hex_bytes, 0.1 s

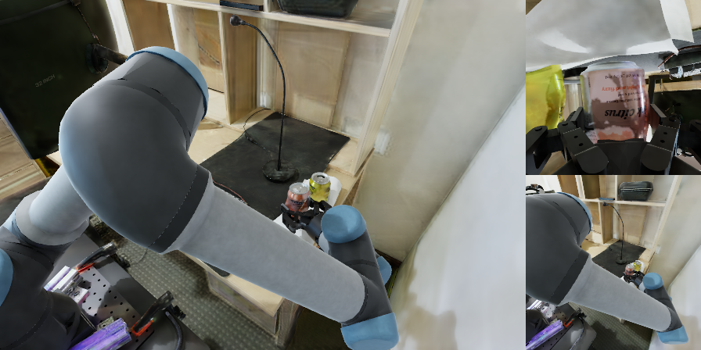R 101 558 513, -43 23 87, -90 -5 -44, 70. Camera 649, 1 66 75, 100 -1 0

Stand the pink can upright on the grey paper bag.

7FA8028037F97F48072E5
